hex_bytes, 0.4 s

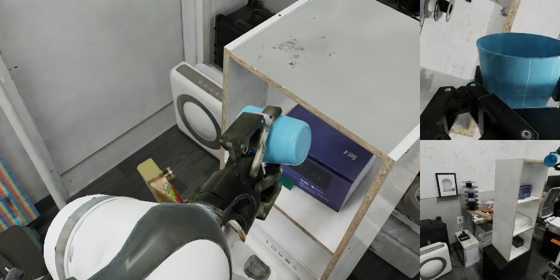R 91 442 367, 53 1 85, -28 -94 19, 69. Camera 745, 0 78 62, 100 0 0

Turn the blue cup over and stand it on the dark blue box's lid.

8676807DF8037F6BA7ADB
